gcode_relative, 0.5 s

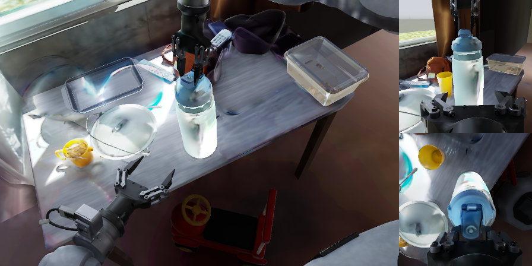R 593 0 321, -15 24 -96, -86 -51 0, 39. L 462 157 230, 59 -76 -27, -79 -61 0, 89. Camera 95 171 857, 53 -19 -83, -44 -89 -8

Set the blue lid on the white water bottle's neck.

T1 G91 G1 X-0.7 Y0.0 Z-5.6 A0.0 B-0.2 C-0.2 S54.8
T2 G91 G1 X0.0 Y0.0 Z0.0 A0.0 B0.0 C0.0 S89.8
